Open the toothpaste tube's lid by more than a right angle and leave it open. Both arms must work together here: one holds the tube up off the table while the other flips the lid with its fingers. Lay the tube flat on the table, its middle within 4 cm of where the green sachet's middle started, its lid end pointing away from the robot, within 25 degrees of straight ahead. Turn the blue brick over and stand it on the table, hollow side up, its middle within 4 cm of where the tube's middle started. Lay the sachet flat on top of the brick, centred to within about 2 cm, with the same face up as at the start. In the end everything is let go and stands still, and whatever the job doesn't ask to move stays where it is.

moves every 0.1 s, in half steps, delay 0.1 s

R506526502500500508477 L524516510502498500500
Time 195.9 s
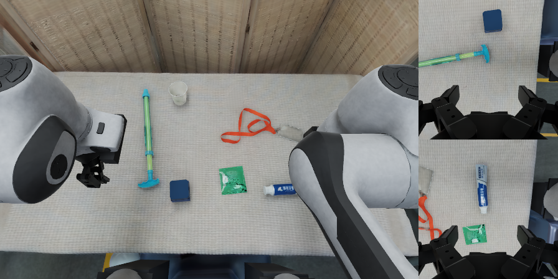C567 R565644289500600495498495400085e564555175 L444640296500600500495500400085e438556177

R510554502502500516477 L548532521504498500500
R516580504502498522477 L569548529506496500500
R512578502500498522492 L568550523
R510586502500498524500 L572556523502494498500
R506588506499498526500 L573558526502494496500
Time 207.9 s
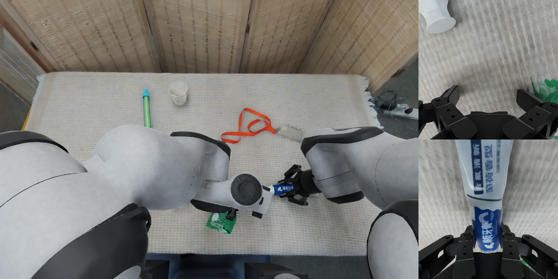C567 R567709291450586498502499400030e566554241 L529714286505599513463514408085e464563255

R500476500 L477482432506528496500
R500454500 L475482431506526496500
R498436502 L475482435506522496500
R496426502504504504490 L479484446506518496500
R490428498504506506490 L485484454504516496500
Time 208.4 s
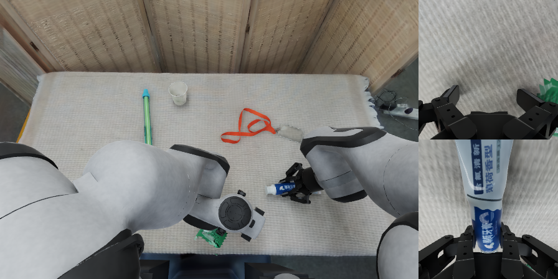C567 R569705292452588496504498400030e567552237 L524714274507599513448515416085e463560250

R488446490504506508490 L493484470504510496500
R488456486502504508490 L498486480504508494500
R490464484500504506490 L500486486504506494500
R492468484498504506490 L500488488504504496500
R492470486498504506490 L500490486504504496500
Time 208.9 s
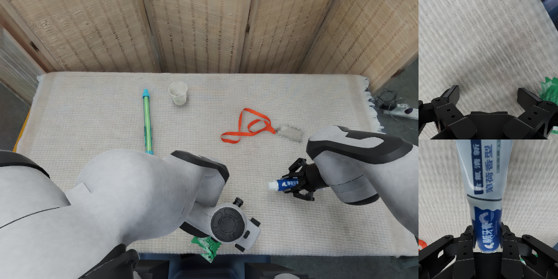C567 R568697293452588498503500400030e570549227 L521713269508599513443515419085e463559247

R492470488500502506490 L500490486504504496500
R494470488500502506490 L500488486504504496500
R494468488500504506490 L502488486502504496500
R494474488500504506490 L504488490502504496500
R492480488500504506490 L504488492502502496500
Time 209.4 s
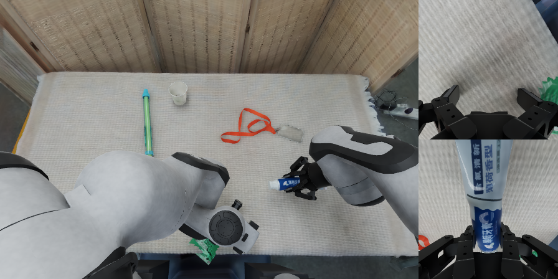C567 R568693293452588498503500400030e572549222 L520714268508599513441515420085e463558247

R492486488498502506490 L506488494502502496500
R492490486498502506490 L506488494502502496500
R494492488498502506490 L506488494502502496500
R494492488 L506488496504502496500
R496492490 L506490496
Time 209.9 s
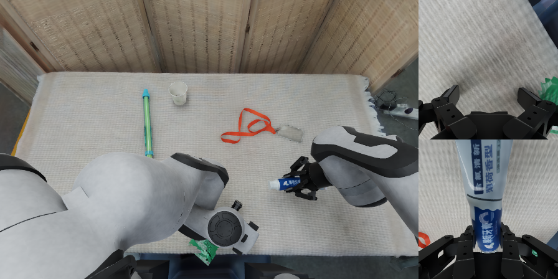C567 R568692292451587498503500400030e572548220 L520713267509599513441515421085e463558246

R498492494 L504494498
R498494496 L504498498
R498496498
L502504498
L502506498
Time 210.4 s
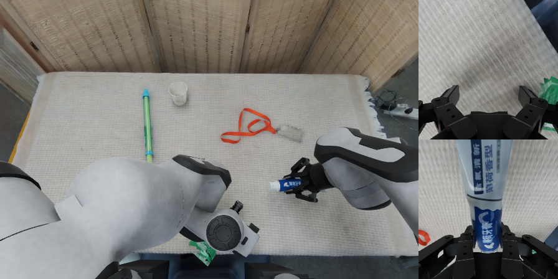C567 R567691291449586499502500400030e573548218 L520711267510598515441518421085e462557244

L502506498
L502506500
L502506500
L502506500
L502506500
L502506500
L502506500
L504500502
L504492504
R492494508500500508490 L510464512498500498500
R480484516500500516490 L514434520
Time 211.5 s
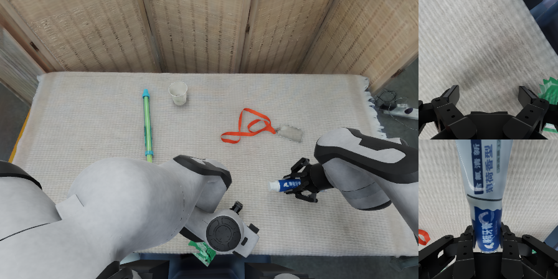C567 R567691291449586499502500400030e573548218 L521711266510598514441517421085e462557244

R478480520500500520490 L510422524
R471472531501500526490 L489408538498494488467
R465468539501502532490 L467404549498486480467
R459468543503500536490 L449406559495478470469e473458333
R457470547503500538490 L437406567491470462483e475464333
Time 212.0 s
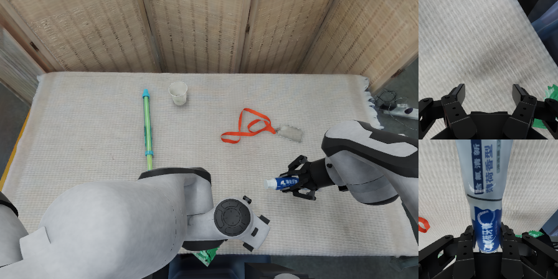C567 R562686292438579496502497400030e573548218 L527702269515599508444515419061e458553237

R459476549503500538490 L431400573485464452500e469468333
R461480549503500538490 L426392575481460442500e461472335
R461482551503498538490 L427384571477456434500e455476335
R461482551503498538490 L433374567474454423500e449478337
R461482553503500538490 L449364563472454413500e447482347
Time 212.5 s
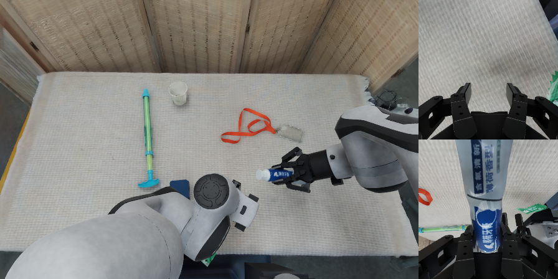C567 R554677296422562496503497400030e572549224 L521696278520598504455513412052e456550227

R463482553503500538490 L469354565474454403500e447484361
R475492545505502528490 L491366558484462412500e454490381
R477492546505502528490 L505366564490468412500e460492407
R473488547505504532490 L507378566496474422500
R465478551505504538490 L503398562497480434500
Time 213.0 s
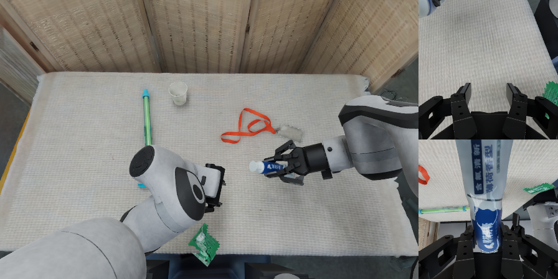C567 R547672300412547494505496400030e571551233 L514682286554584497481509402052e450548214

R463478555505504540490 L501416556495482442500
R461480557507502540490 L505428552497486442500
R459482557507502538490 L507432552497488442500
R471494549507502528490 L509436554499490440500
R481504540508504518490 L511442556501490438500
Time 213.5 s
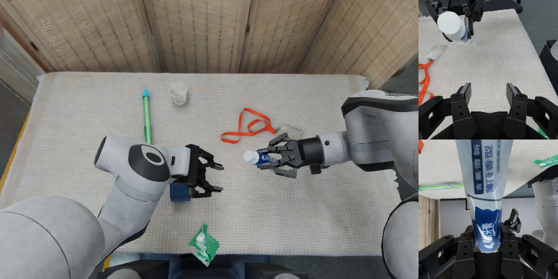C567 R540665305404527493506496400030e570554241 L513670293579561498493505400052e446548215

R491510534508506512490 L511446560501490438500
R495508530508506510490 L511448564501490438500
R497506528508506508490 L511450564503490440500
R495506530508506508490 L511452562503490446500
R495510526506504506490 L509458558505490452500
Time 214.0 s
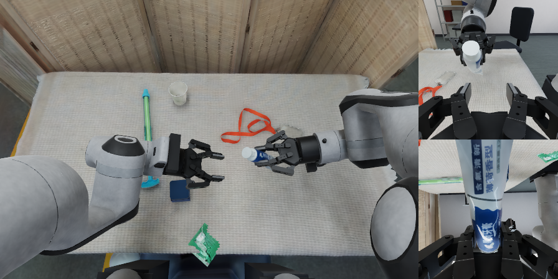C567 R539665307403522494506497400030e569556245 L514662299595531498498500400052e444549227

R496510516504502504490 L507464548509490466500
R498510508 L507464544511490470500
R500504502 L507462540511490472500
L505456538511490470500
R502492500 L503458540511488470500
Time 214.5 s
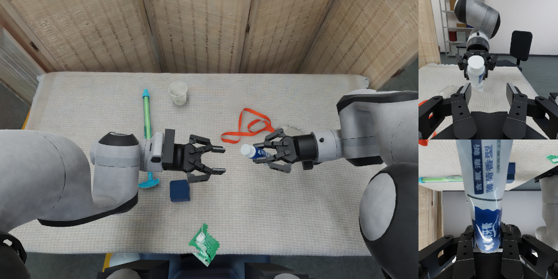C567 R538667310402520495505499400030e569558249 L515660303599515498499496400052e442551238

R500492498 L501458542511488470500
R500492498 L499464540511488474500
R498494498 L499468536510488480500
R498494496 L499472532512488484500
R498494496 L499470530512490486500
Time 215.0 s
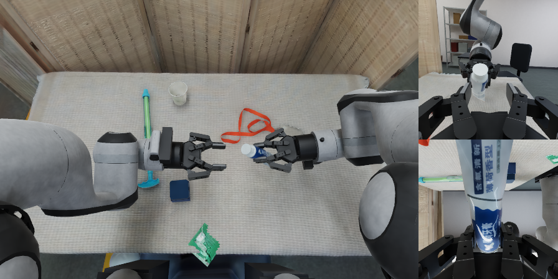C567 R539667310402520495505500400030e569558249 L515658306600505499499494400052e441553243

R498494496 L499470526514490488500
R498494496 L499470526514490488500
R498494496 L500476522512492492500
R498494496 L500484512508494496500
R498496496 L502492506
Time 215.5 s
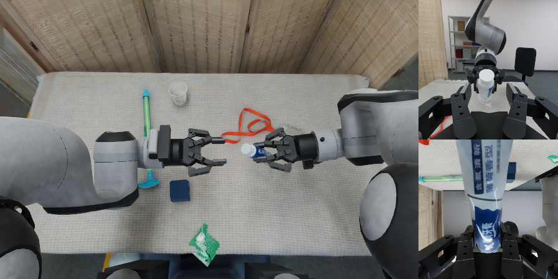C567 R539666310402520495505500400030e569558249 L515655309600500503503499400052e441553244

R498498496 L504496500
R500502496 L502498496
R500502498 L502498496
R502504498
hold
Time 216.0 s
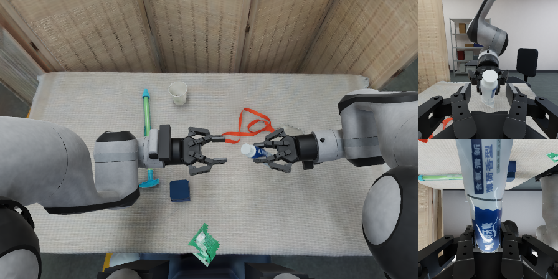C567 R538665309402519496505500400030e569557248 L515654309600500504504500400052e441553244

hold
hold
hold
hold
hold
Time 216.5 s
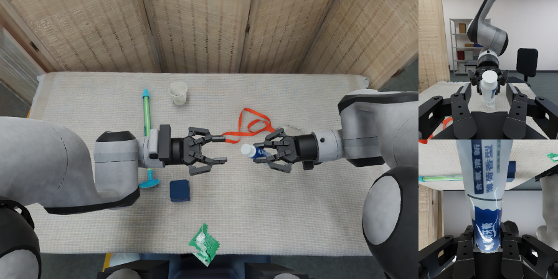C567 R538666310402520496504500400030e569557248 L515654309600500504504500400052e441553244

hold
hold
L498502496
L498502496
hold
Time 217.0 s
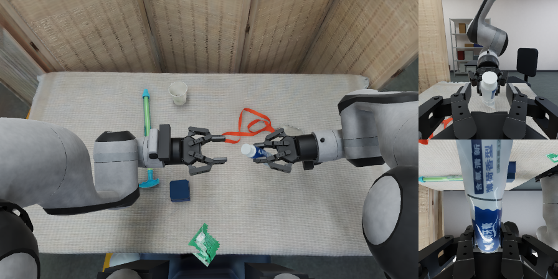C567 R539666310402520496504500400030e569557248 L515654309600500504504501400052e441553243

hold
hold
hold
hold
hold
L522502500
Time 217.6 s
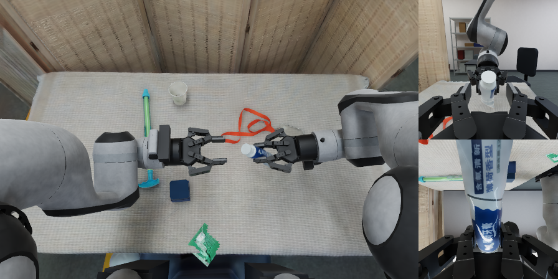C567 R539666310402520496504500400030e569557248 L515654309600500504504500400052e441553243

L540502501
L544504499
L550504497
L546504499
L542504503
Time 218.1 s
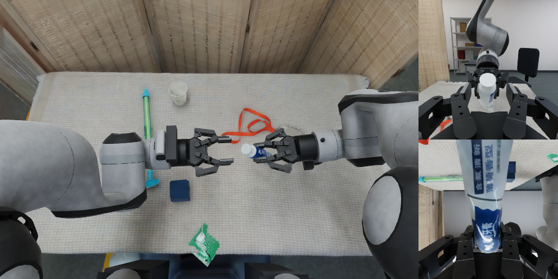C567 R539666310402520496504500400030e569557248 L520654308600500505505500400052e442553242

L534504505
L530504507
L528504509
L530504511
L532504511
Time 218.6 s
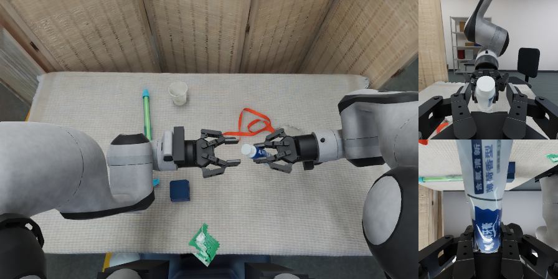C567 R539666309402520496504500400030e569557248 L524654308600500505505499400052e444553242

L532504511
L526506509
L520506508
L516508508
L514508510
